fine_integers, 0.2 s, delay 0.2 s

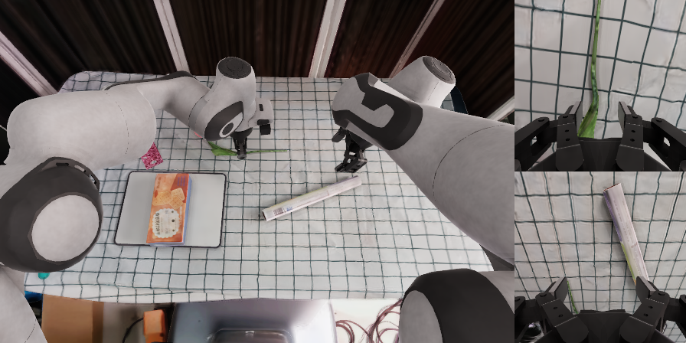R 575 -220 147, -2 30 -95, -100 -4 1, 80. L 629 45 52, -3 1 -100, -98 -19 3, 42. Camera 188 -27 865, 41 2 -91, 6 -100 0
57468,-22014,14721,-21077,20169,3288,7995,62892,4536,5185,24092,-19973,-429,4229

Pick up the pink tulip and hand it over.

57466,-21983,14721,-21075,20171,3287,8000,63895,4071,2226,24098,-20172,-144,4242
